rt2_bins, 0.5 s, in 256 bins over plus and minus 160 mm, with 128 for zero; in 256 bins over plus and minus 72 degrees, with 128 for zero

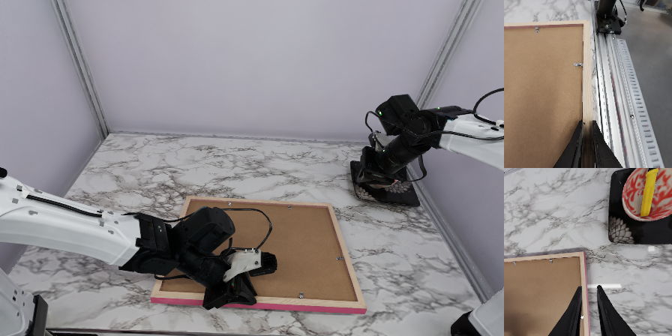R 360 -276 168, 38 15 -91, -11 -97 -21, 21. L 91 7 80, -11 -72 -69, -99 2 14, 14. Camera -167 24 640, 76 -2 -65, 1 -100 4

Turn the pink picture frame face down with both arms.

0 128 128 128 128 128 128 201 125 128 113 128 122 128 255
